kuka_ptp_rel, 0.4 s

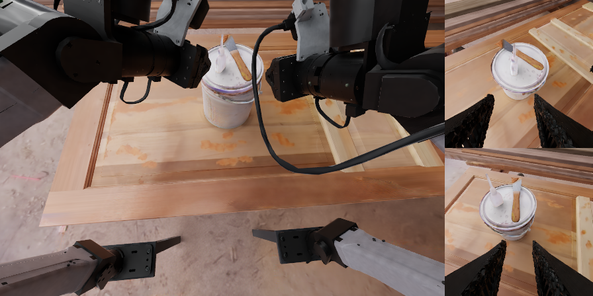R joints 23 72 75 -44 6 5, 339 -143 293, 73 20 -66, 26 -97 0, 39. L joints -32 88 87 -37 4 3, 377 23 298, 63 -48 -61, -61 -80 1, 54. Camera 67 1 558, 40 -6 -92, -8 -100 3

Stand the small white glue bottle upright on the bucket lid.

R: GRIP(39.6)
L: PTP_REL {A1 0.09, A2 0.05, A3 0.19, A4 -0.12, A5 0.04, A6 0.03}
L: GRIP(54.9)
